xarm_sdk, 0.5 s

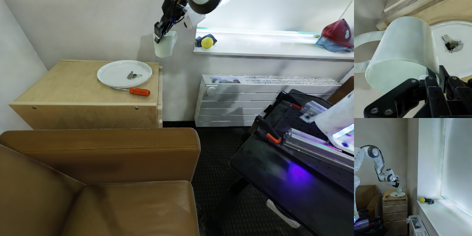R 681 172 217, 50 13 -85, -34 94 -5, 8. Camera 156 573 424, 48 -50 -72, -68 -73 6
arm.set_servo_cartesian([681.0, 171.6, 217.4, -176.4, 31.1, -158.2])
arm.set_gripper_position(85)

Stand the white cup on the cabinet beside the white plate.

arm.set_servo_cartesian([711.8, 354.3, 223.6, -176.0, 30.6, -145.2])
arm.set_gripper_position(0)
